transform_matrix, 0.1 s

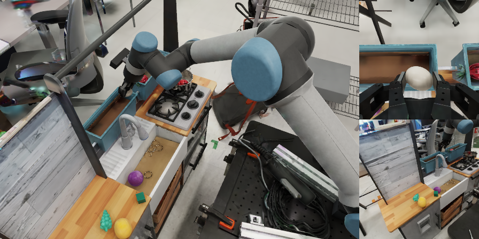R 887 -56 215, 41 2 -91, 3 -100 -1, 43. Camera 327 539 975, 30 -56 -77, -88 -47 0
matrix: 0.912 0.028 0.410 0.887 0.022 -1.000 0.018 -0.056 0.410 -0.007 -0.912 0.215; gripper: 0.043

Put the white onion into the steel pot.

matrix: 0.905 0.010 0.426 0.863 0.004 -1.000 0.014 -0.129 0.426 -0.011 -0.905 0.223; gripper: 0.003
